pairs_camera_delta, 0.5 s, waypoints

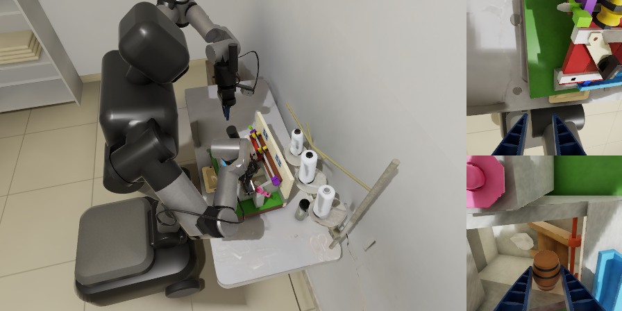R 56 93 1165, 24 43 87, -92 38 6, 29. L -30 -168 1190, 4 77 64, 28 60 -75, 25. Camera 1085, 0 -59 -80

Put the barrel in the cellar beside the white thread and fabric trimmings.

R: position x=+2 y=+4 z=+7 rotation rx=-0.1 ry=-0.1 rz=+0.0 grip=-29 | L: position x=+0 y=+0 z=+0 rotation rx=+0.1 ry=+0.0 rz=+0.0 grip=+1
